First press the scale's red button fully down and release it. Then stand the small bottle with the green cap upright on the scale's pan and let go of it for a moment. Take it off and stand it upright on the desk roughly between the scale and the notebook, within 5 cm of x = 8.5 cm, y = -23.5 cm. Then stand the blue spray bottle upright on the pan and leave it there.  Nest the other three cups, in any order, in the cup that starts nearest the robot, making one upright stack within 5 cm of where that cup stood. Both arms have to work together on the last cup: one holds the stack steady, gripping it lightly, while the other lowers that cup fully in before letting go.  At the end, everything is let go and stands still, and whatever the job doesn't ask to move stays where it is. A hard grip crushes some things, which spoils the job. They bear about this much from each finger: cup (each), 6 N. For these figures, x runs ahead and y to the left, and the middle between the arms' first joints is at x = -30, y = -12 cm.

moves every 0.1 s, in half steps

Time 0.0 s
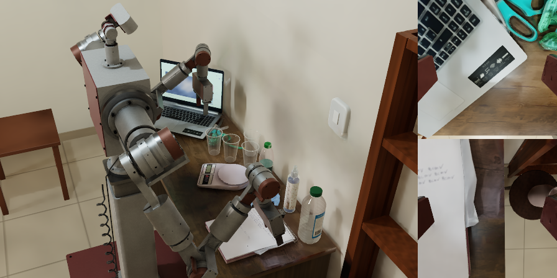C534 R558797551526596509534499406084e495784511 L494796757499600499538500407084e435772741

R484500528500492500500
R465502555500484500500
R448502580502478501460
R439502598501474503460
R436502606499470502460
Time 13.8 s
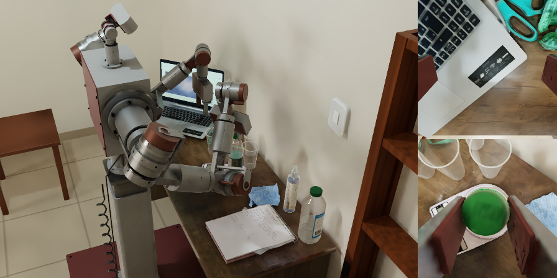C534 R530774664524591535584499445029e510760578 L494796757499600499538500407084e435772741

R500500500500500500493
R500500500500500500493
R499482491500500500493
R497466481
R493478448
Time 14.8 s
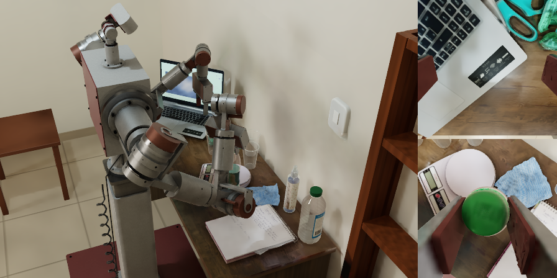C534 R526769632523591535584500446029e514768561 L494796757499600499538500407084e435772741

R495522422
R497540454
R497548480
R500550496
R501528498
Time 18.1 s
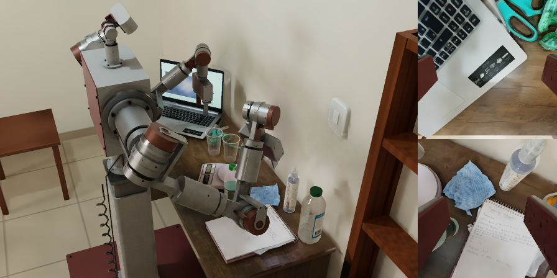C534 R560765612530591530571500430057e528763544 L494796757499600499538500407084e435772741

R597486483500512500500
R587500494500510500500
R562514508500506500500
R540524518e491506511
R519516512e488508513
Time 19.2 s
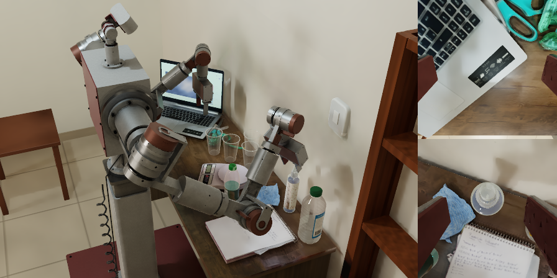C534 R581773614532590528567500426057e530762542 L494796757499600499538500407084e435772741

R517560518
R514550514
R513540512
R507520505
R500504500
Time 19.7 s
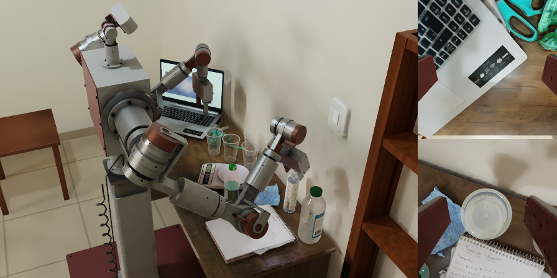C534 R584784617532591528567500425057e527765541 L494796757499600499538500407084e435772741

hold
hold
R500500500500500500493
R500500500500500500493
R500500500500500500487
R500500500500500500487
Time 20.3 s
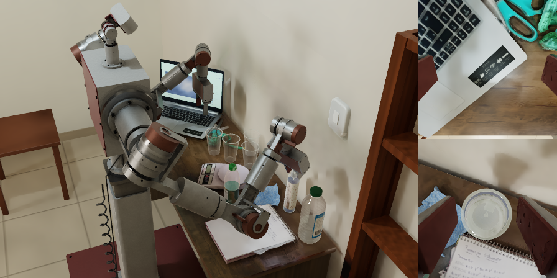C534 R584784617532590528567500425043e527765541 L494796757499600499538500407084e435772741

R500500500500500500487
R500500500500500500487
R500500500500500500487
R500500500500500500487
R500500500500500500487
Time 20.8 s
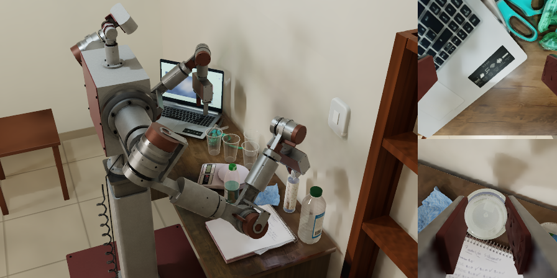C534 R584784617532590528567500425026e527765541 L494796757499600499538500407084e435772741

R500500500500500500487
R500500500500500500493
R500500500500500500493
R499472502500496500493
R499444504500494500490
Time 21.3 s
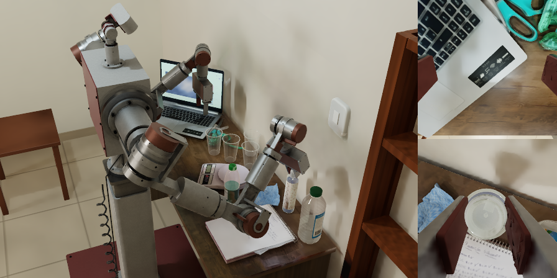C534 R583781617531591528568499426026e527764542 L494796757499600499538500407084e435772741

R482434517500490500490
R468432530501486498490
R446456549501486498490
R429480564500488500490e475502561
R422494570500488500490e465508566
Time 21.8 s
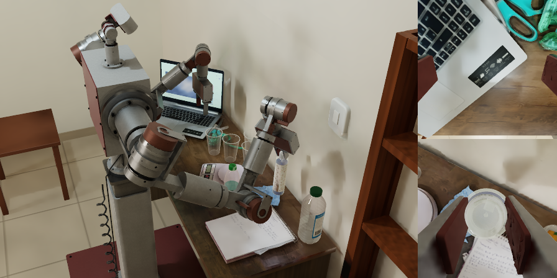C534 R572769627529591531575499434026e529759552 L494796757499600499538500407084e435772741

R419498573502486501490
R416500574500486500490
R417500572500488500490
R417500572500488500490
R419498573500486500490
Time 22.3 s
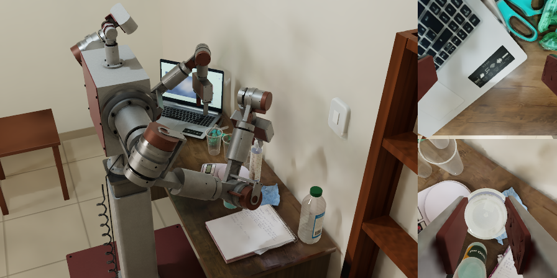C534 R548769648524591535583499445026e519760567 L494796757499600499538500407084e435772741

R419498573500486500490
R420500571500488500490
R434502557500490500490
R450504544500492500490
R472516526
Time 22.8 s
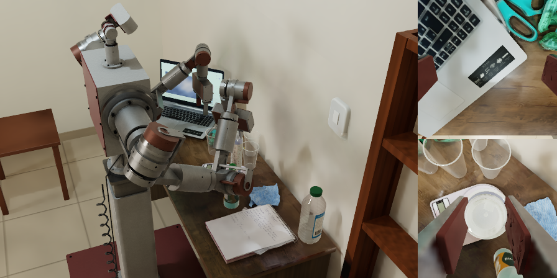C534 R531770663520591537588499453026e512759578 L494796757499600499538500407084e435772741

R490530509
R497520501
R498506499
hold
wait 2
R502504501
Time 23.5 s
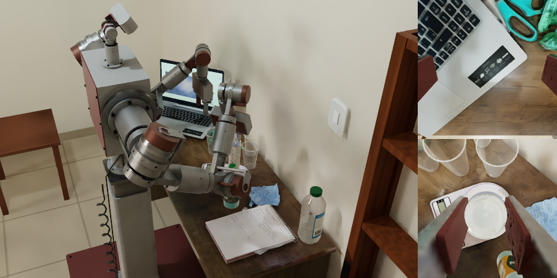C534 R530774664520591537588499453026e510761577 L494796757499600499538500407084e435772741

R502508501
R500510500
R500510500
R500506500500500500533e511500489
R500502500500500500533e512498492
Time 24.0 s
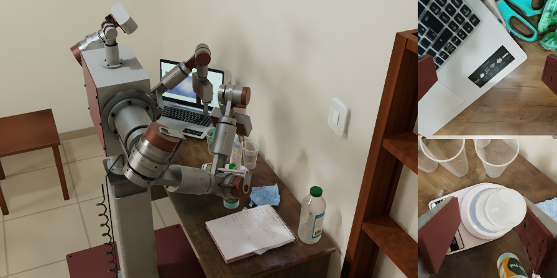C534 R530776664520591537588499453049e511761576 L494796757499600499538500407084e435772740

R501500498500500500517
hold
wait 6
R492472488503494499500 L511498472500510494500
R486442477504490500500 L522494444501520487500
R505426476505488498500 L532494416500528483500
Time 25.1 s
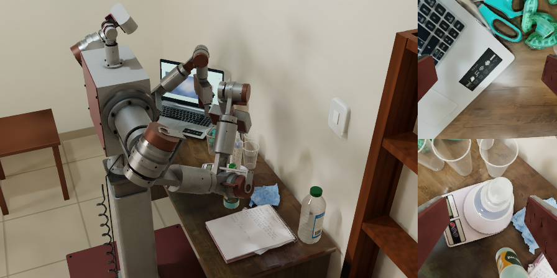C534 R529768661519590540590500457058e514759575 L497795749505600500528498404084e435774737

R522420479506486496500 L537492396502534479500
R561436488508486497526 L540492391501538477500
R597456496508484497526 L540492389501538477500
R614488496507484499509 L540492391502536479500
R620514497507486499500 L540490391502538479500
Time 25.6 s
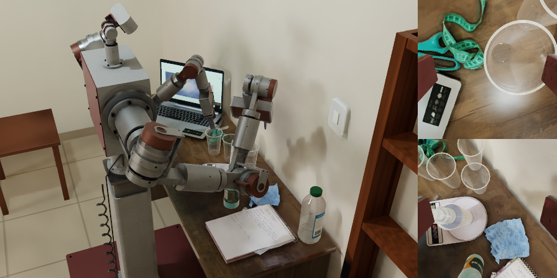C534 R550756659515586549596499472084e526751570 L508793719526597496492498400084e434778727

R598520497507490499500 L544494401502534479500
R579516497505492498500e509500484 L550500414500530483500
R542508498e497502503 L550506447499516491500
R507504499 L545510475
L525504491
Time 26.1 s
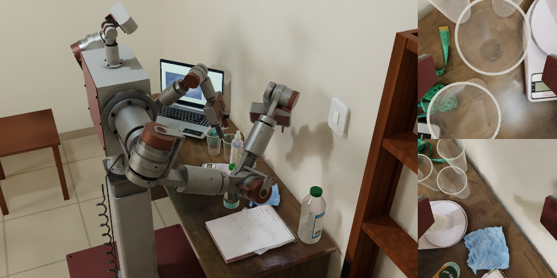C534 R564759658513585552597499477084e529751566 L520794704534594491475499403084e436778723

L505498498e503496510
Le500498511
hold
hold
hold
L500522496
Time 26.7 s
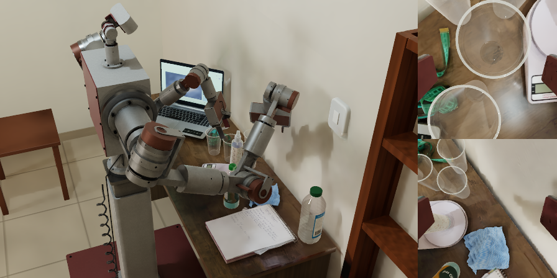C534 R564759658513585552597499477084e529751566 L521794703534593491475500403084e436778724

L499542493
L504540495
L512532496
L520518493
L527506492e519488512
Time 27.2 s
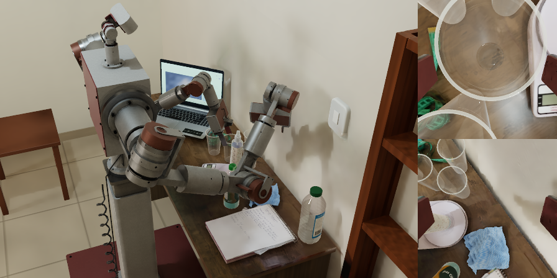C534 R564759658513585552597499477084e529751566 L524802702534594491476499403084e434779724

L529500492e522486515
L526498495
L514498497
hold
hold
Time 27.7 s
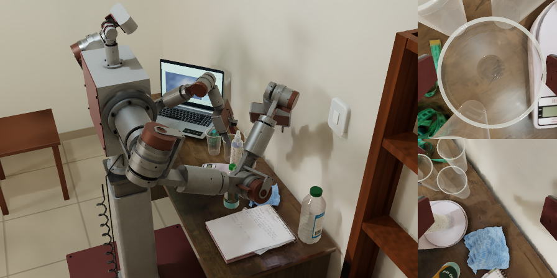C534 R564759658513585552597499477084e529751566 L528802701534594491475500403084e437777725

hold
L500500500500500500495
L500500500500500500495
L500500500500500500495
L500500500500500500495
L500500500500500500495
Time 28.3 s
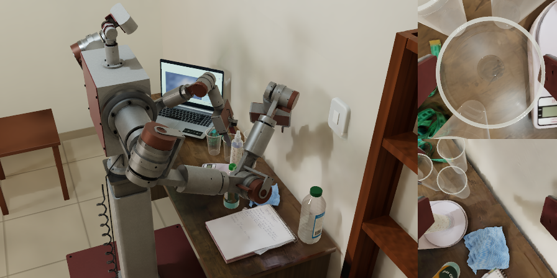C534 R564759658513585552597499477084e529751566 L528802701534594491475500403078e437777725

L500500500500500500495
L500500500500500500495
hold
hold
L500470500500510500509
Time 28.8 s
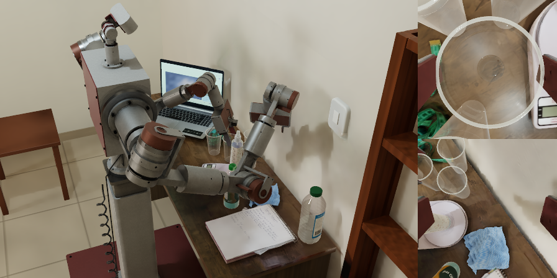C534 R564759658513585552597499477084e529751566 L528801700534594490474500404076e438776726

L500438500500518500500
L503412499501526498500
L502398501500532500500
L496396505500534500500
L491396505501534498500e553438541
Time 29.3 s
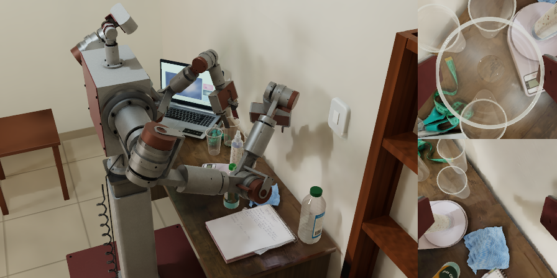C534 R564759658513585552597499477084e529751566 L527777700530594481448499414076e450766732

L467426523501534498500e522460552
L442452541500536500500
L428480551499534502500
L422498555500532500500
L443518540500518500500
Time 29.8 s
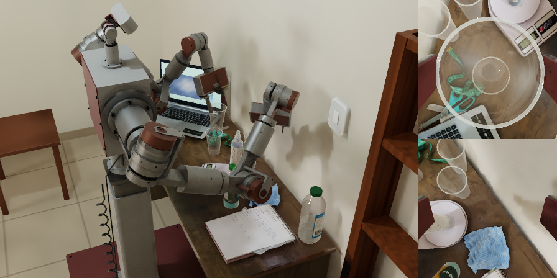C534 R564759658513585552597499477084e529751566 L511768712523593473425500434076e447762746

L467528523500506500500
L485518511
L497506503
hold
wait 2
L501524498
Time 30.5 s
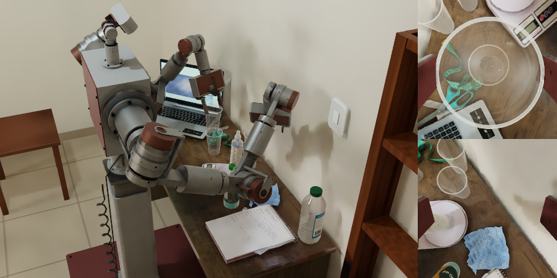C534 R564759658513585552597499477084e529751566 L508772714523593472423500436076e442765748

L504546495
L504558495
L501560498
L498560499
L498562499
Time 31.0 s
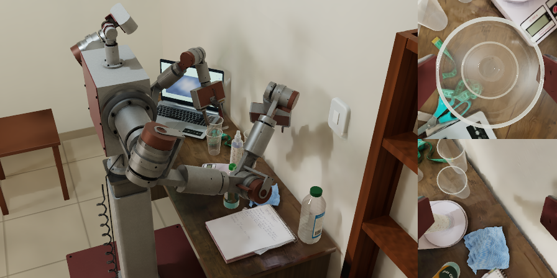C534 R564759658513585552597499477084e529751566 L509787713523593472423500436076e434771747

L498546499
L498530499
L500522500
L499518502
L499508502500500500514
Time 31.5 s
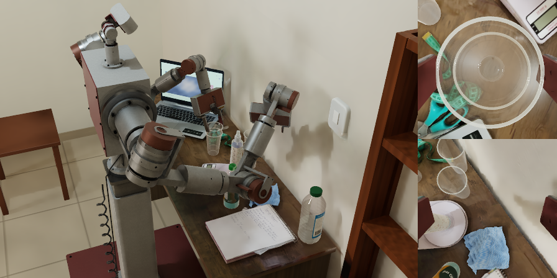C534 R564759658513585552597499477084e529751566 L509794713523593472423500436078e429774746

L500502500500500500509e501504492
Le504504491
hold
hold
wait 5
L500476500500482500500
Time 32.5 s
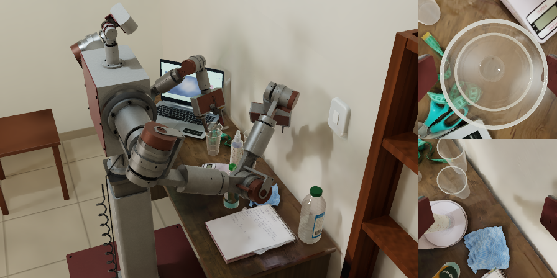C534 R564759658513585552597499477084e529751566 L509793713524593473425500434084e430774745

L502452501500464500500
L520462499500458500500
L536480497500458500500
L550496494500458500500
L559506493500456500500
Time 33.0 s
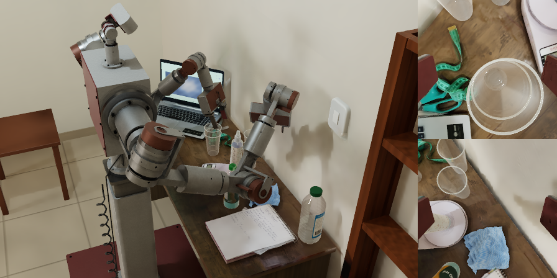C534 R564759658513585552597499477084e529751566 L517788713532594484458499409084e436774735

L561510492501456498500
L561510492501456498500
L562510495500456500500
L562510495500456500500
L562512495500462500500
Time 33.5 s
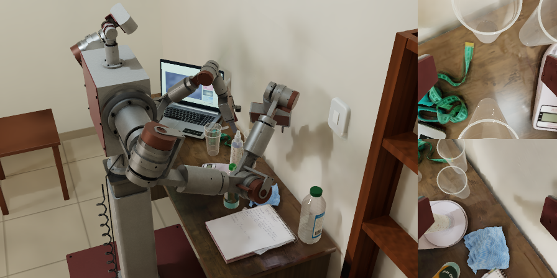C534 R564759658513585552597499477084e529751566 L534791712535594499499499400084e445772723

L564512498500468500500
L556510501500484500500e532472517
L549510502e527470539
L527504507
L506498500
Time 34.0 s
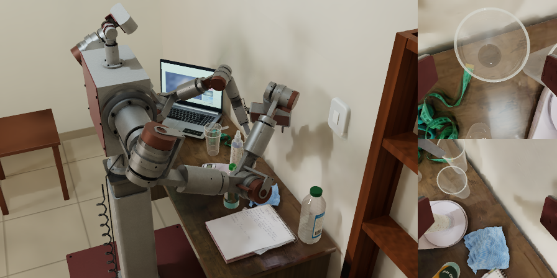C534 R564759658513585552597499477084e529751566 L546794712535593503510500400084e451767724

hold
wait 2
L495522496
L490542492
L500542496
L508538501e495500524
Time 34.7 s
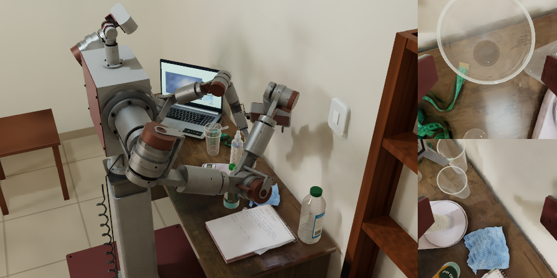C534 R564759658513585552597499477084e529751566 L545801710535593503510499400084e449769724

L521520502e508486527
L530504506
L531498504
L527498502
L516498502e512486513
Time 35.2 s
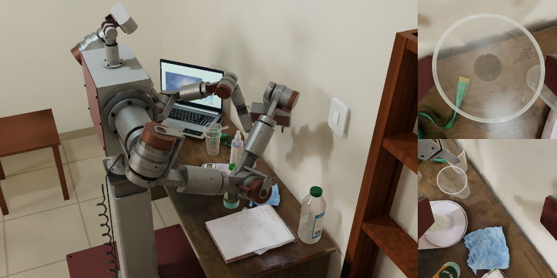C534 R564759658513585552597499477084e529751566 L552803711535594503510500401084e452765727

L504500501e505492515
hold
hold
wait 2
L500500500500500500495
L500500500500500500495
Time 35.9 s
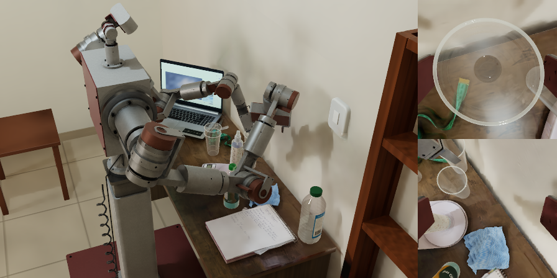C534 R564759658513585552597499477084e529751566 L552803712535593503510500400081e453764728

L500500500500500500495
L500500500500500500495
L500500500500500500495
L500500500500500500495
hold
